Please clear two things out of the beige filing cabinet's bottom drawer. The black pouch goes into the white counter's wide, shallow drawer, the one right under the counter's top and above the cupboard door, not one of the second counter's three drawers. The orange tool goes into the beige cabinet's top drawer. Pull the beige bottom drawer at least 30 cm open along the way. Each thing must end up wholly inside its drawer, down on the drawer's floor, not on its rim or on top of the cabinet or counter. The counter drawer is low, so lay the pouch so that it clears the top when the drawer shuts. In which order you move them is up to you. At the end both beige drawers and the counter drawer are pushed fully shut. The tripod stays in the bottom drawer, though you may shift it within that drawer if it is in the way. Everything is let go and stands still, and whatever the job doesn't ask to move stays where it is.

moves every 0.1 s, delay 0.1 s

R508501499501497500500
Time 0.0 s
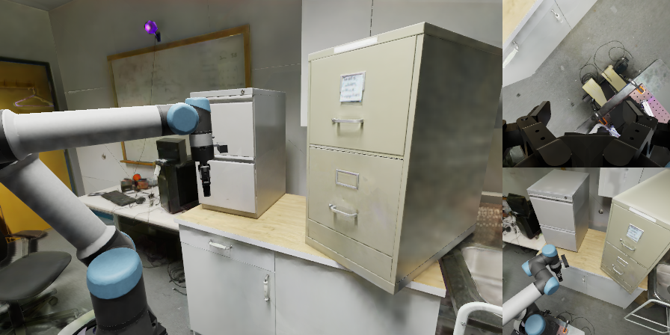C514 R461573448502600500525499403085

R517502498502495500500
R537503496505488500460
R551505495507483499460
R566506493509476497460
R570507492510474496460
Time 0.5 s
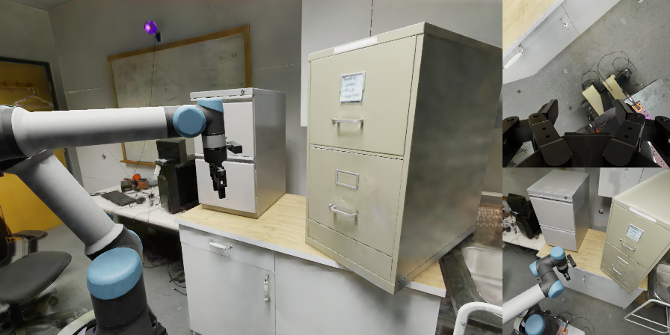C514 R478574446503600508544506410053

R573507491511471494473
R573507491511470492484
R574507491511468488500
R574507491511467486500
R573506491511466483500
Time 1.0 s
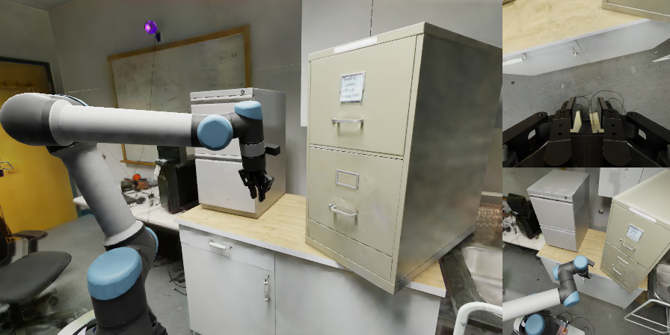C514 R508577443508596526578510439026

R572506490511466481500
R568506490509466478500
R566506491508467477500
R561506492507468475500
R560506492507469475500
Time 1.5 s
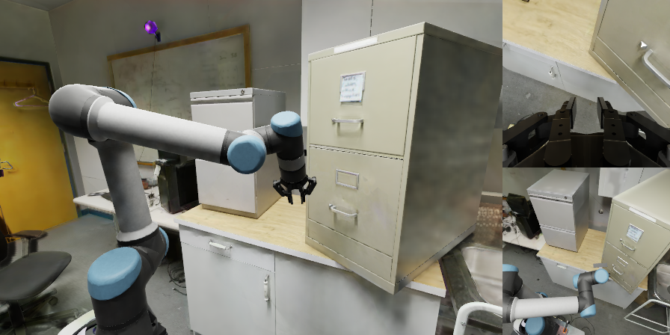C514 R540579439518587547598486488026

R555506493506470473500
R553506494505471472500
R546506495504473471500
R542506496503474471500
R533510502502480476500
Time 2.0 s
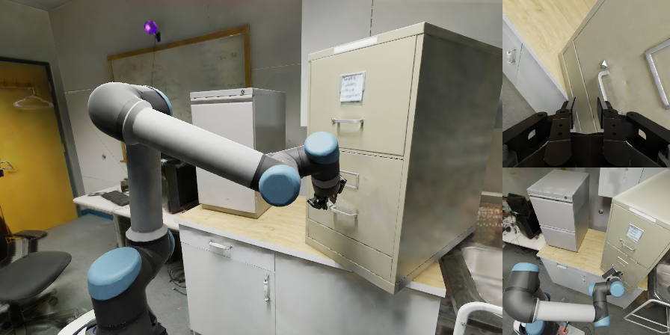C514 R564581436528572564579445528026

R527513508502484481500
R517516513501492491500
R511517515500496496500
R504512511
R501506505
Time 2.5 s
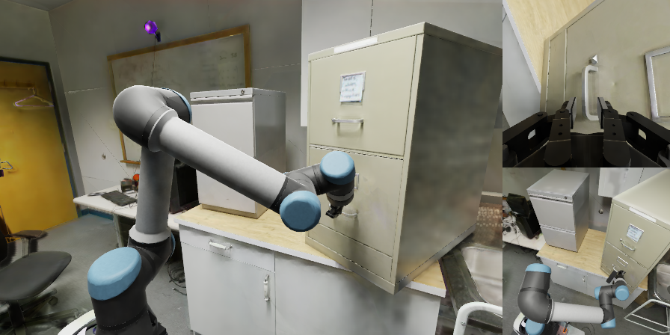C514 R573586440530564570559429539026

R499502501
R499502501
R499502501
R499502500
R499502500
R499502500
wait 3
R501505505
R502510510
R504516518
R505519521
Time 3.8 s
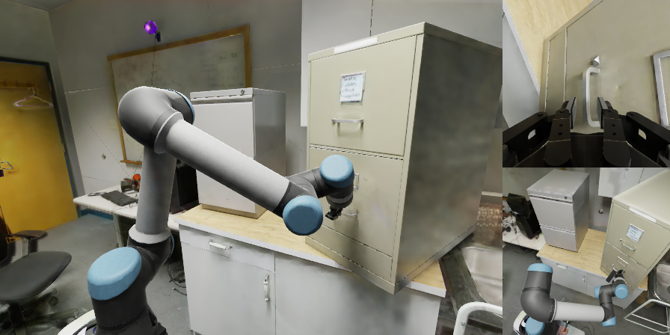C514 R574590444530564570559429539026

R506519519
R506516515
R505513508
R504510505
R503505501
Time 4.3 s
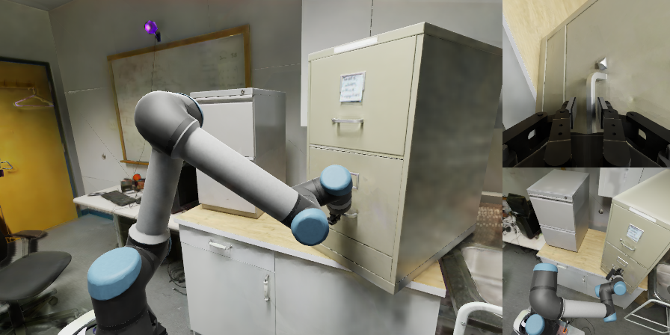C514 R576597450530564570559430539026

R501502501
R497499498
R494499496
R488499492500501501500
R485499490
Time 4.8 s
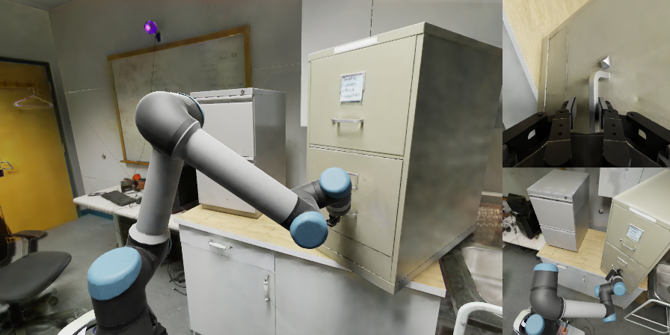C514 R575598449530564570559430539027

R477499485
R473499482499500501500
R468498479
R467498478499500502500
R466499478
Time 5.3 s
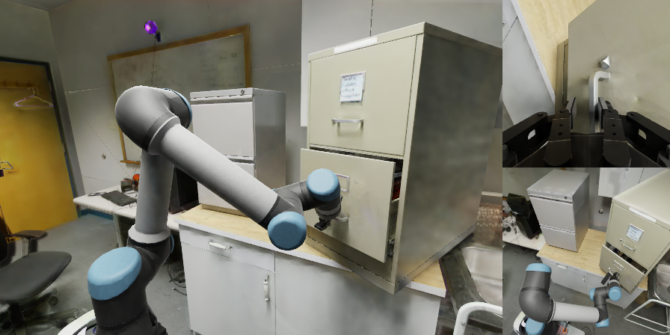C514 R563598441529566570561431540026

R467499478499500502500
R467499478
R467499478
R466499478499500501500
R467499478
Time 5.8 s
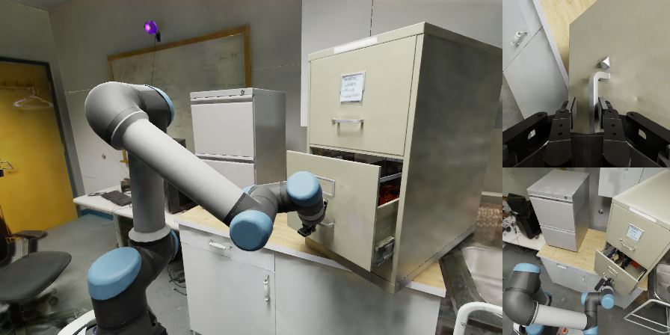C514 R550598433528567569562432540026

R467499478
R467499478
R467499478
R467499478
R467499478
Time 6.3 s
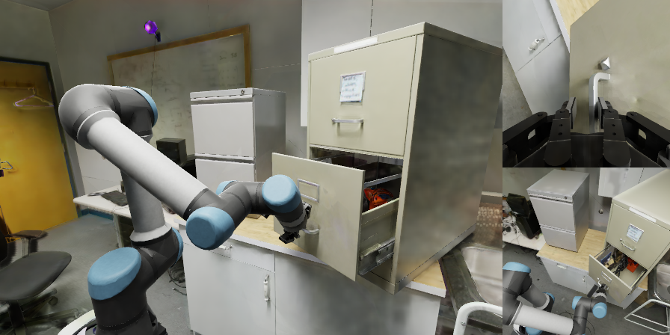C514 R535598423527567569562433541026

R467499478
R467500478
R467500478
R467500478
R466500478
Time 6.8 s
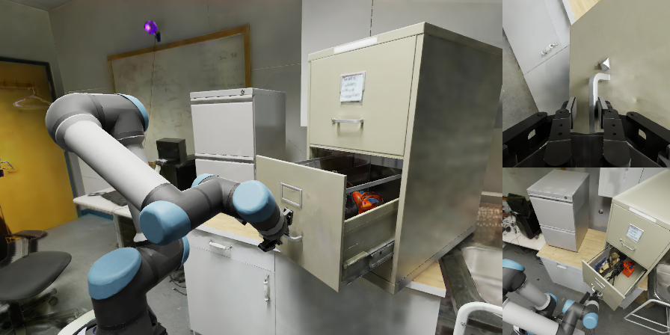C514 R519597413527567569562433541026

R467500478
R467500478
R467500478
R466500478
R466500478
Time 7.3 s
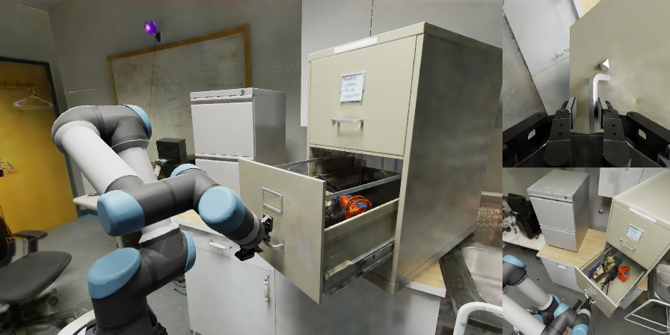C514 R506597404527567569562433540026

R467500478
R467500478
R467500478
R469500479
R472500481
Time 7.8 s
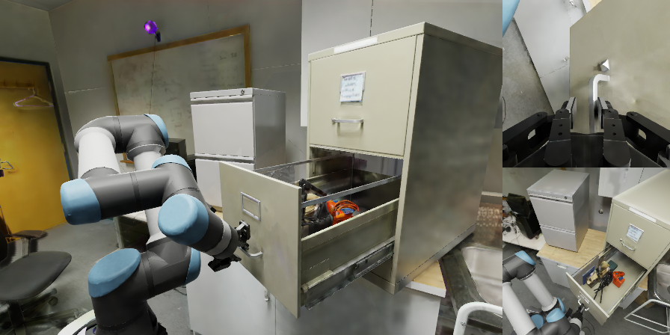C514 R490597394527567569562433540027

R479500486
R484500489
R492500494
R496500497
hold
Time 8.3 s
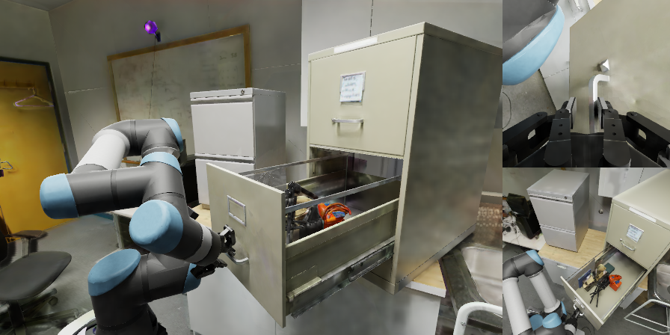C514 R484597390528567569562433540027

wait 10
R499493495
R499486492
R495474482498498500500
R491467475496496499500
R489459475488486498500
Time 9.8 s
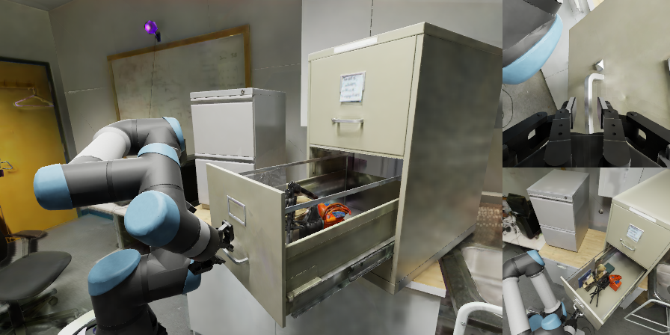C514 R482589385526568568561434543026

R490455482482477497500
R491450490477470496529
R492448492477469496529
R495445495476469496527
R497443497477468496515
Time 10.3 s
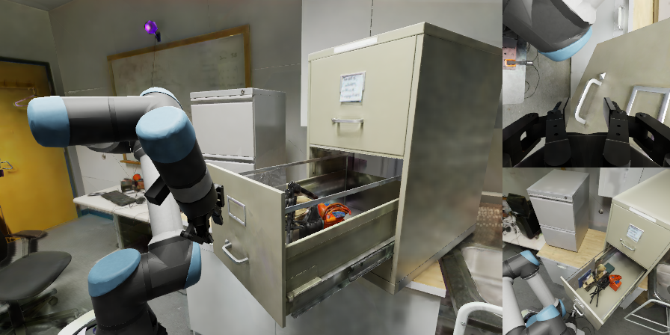C514 R478570379507585552535449579046

R501441501477468495500
R505440504478467494500
R514441511480467493500
R521442516481466493500
R533452526485470494500
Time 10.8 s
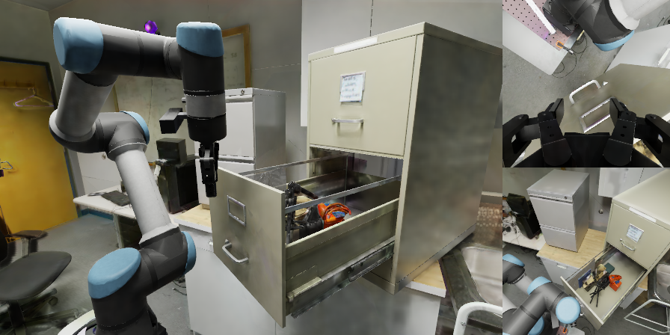C514 R480544381496598520486480597055

R542461532488473494500
R551478539494479496500
R554489542496482497500
R556502544498488498500
R556507543498491498500
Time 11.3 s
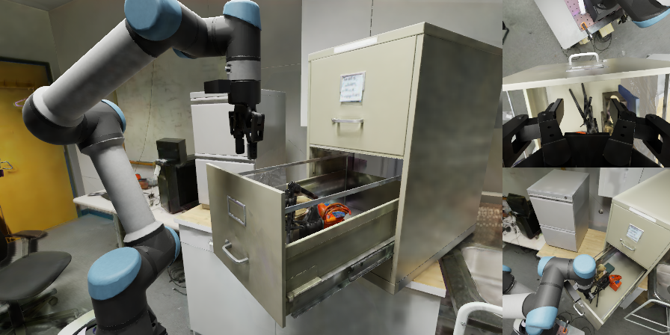C514 R501531397498600505450495587055

R556513542498495499500
R555515542498496500500
R550518539
R546518536498500499500
R533514526
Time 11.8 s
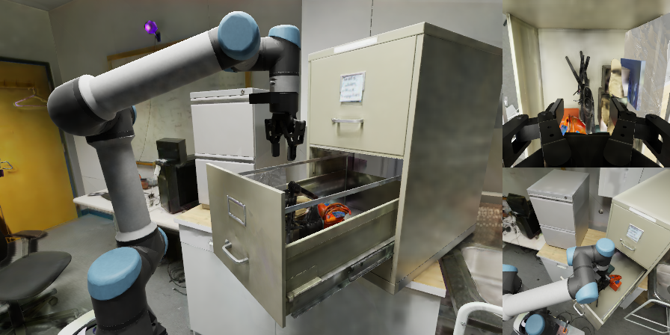C514 R525538415499600502444498583055

R523510518
R510504508
R505501504
R501499501
R501499501
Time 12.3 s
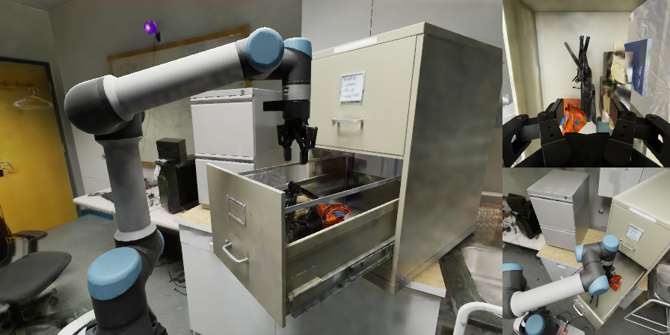C514 R532542421500600500445500583055

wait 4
R501507501500501500500
R502514501
R503530501
R503539501
R502543501
R500540500
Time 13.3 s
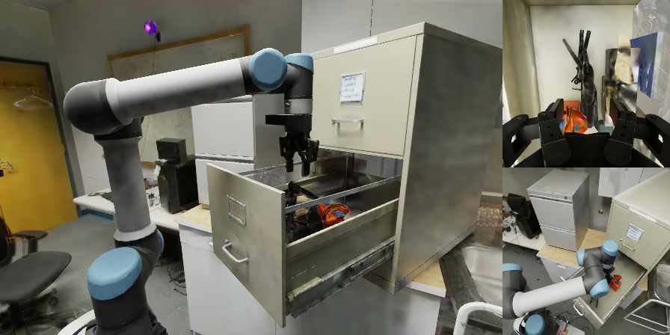C514 R534553422500600500445500584055

R498530499
R498523499
R498510500500500500460
R499504500500500500460
R499500499500500500460
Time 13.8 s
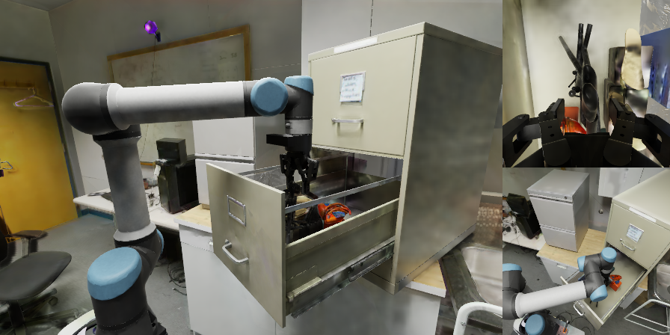C514 R534564422500600500445499584046

R499500499500500500462
R498500499500500500472
R498500499500500500472
R497496498500501500472
R495491496500502500490
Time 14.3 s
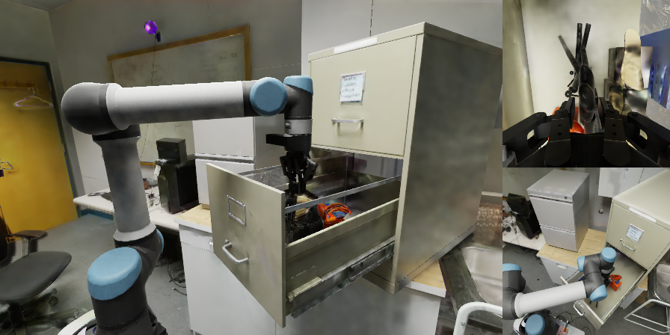C514 R534564422500600500445500584028

R487492489500506500490
R480495483500509500490
R478498479500516500490
R481498478500520499490
R491499481500526499490
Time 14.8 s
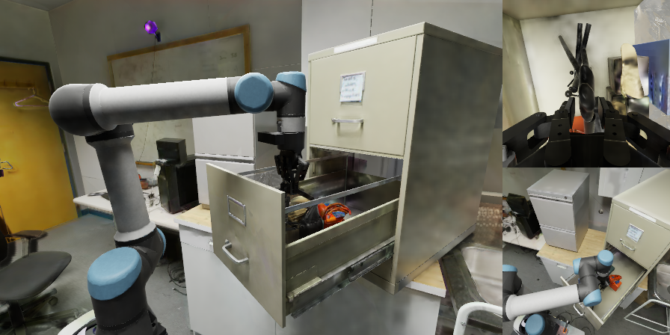C514 R527562416499600500458499591028

R498499484500529500490
R504499486500531500490
R505499486500532500490
R505499487499528500490
R504499489500524500490
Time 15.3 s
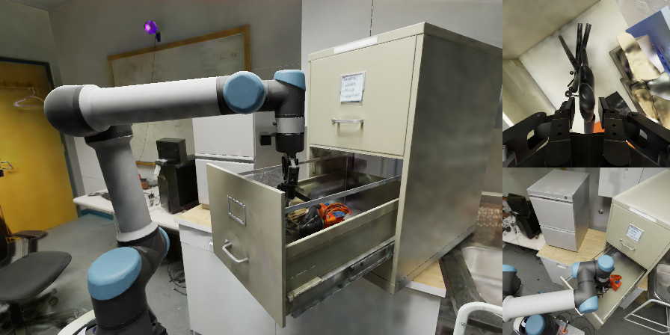C514 R527562409500600500502500600028

R502503493500515500490
R502507496500509500490
R501506499
R501502499
hold
